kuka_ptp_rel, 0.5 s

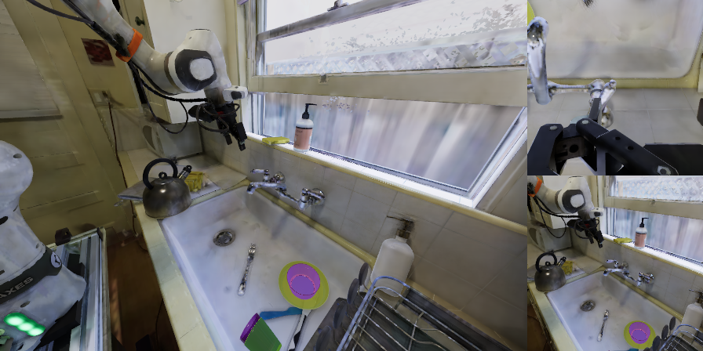R joints 54 -5 -45 -132 -10 144 15, 565 84 295, 25 0 -97, -1 100 0, 88. Camera 239 -460 499, 58 67 -46, 76 -65 1

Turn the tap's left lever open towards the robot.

PTP_REL {A1 0.04, A2 -0.04, A3 0.00, A4 -0.01, A5 -0.07, A6 -0.01, A7 0.11}
GRIP(88.1)
